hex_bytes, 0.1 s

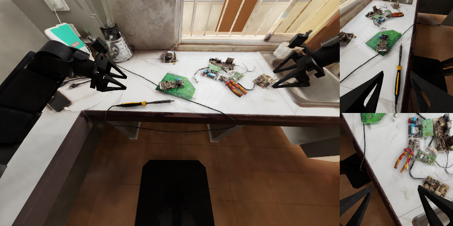R 422 256 313, -37 91 22, 51 0 86, 100. L -183 252 292, 75 64 15, 20 0 -98, 60. Base. Camera 402, -1 86 51, 100 1 0

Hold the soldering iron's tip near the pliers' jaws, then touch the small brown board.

80080080080080080001D80080080080080080066D83D800800
